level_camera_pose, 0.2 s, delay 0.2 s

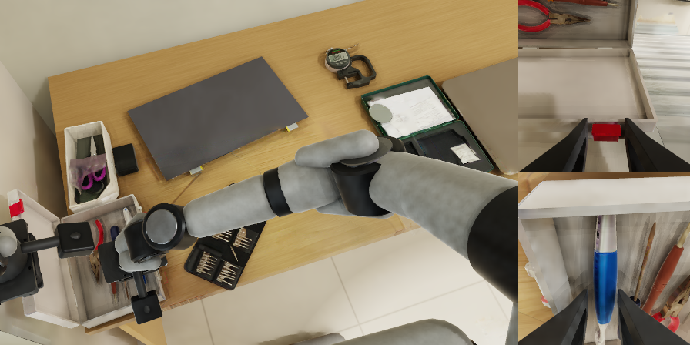R -224 826 251, -17 97 18, -93 -10 -35, 24. L -332 657 170, -10 99 -3, 36 1 -93, 30. Camera 851, 0 88 47, 100 0 0
R444706313483597518407490465024 L417664293490599497536501407030

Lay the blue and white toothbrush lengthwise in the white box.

R447695311482597517407489464024 L417664293490599497536500407024
